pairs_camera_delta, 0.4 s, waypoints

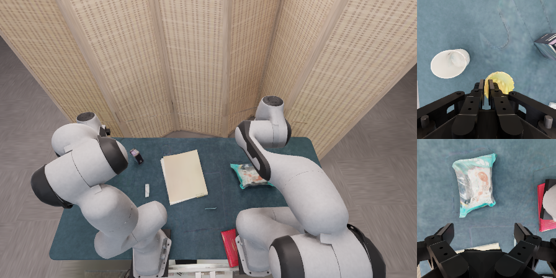R 217 64 973, 0 59 80, 5 80 -59, 85. L -554 106 1131, -12 61 78, 98 -6 20, 5. Camera 1159, 1 -57 -82

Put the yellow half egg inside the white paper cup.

L: position x=-106 y=+0 z=+18 rotation rx=+1.0 ry=-11.9 rz=-11.8 grip=-5
